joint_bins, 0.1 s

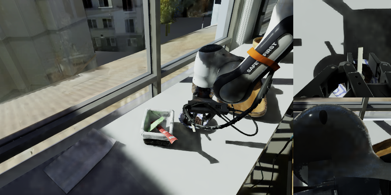R joints -9 9 7 -142 -11 153 74, 482 -17 112, 3 -6 -100, 91 41 0, 32. Camera 320 559 641, 50 -66 -56, -82 -57 -5

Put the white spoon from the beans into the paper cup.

127 128 128 128 128 128 128 93
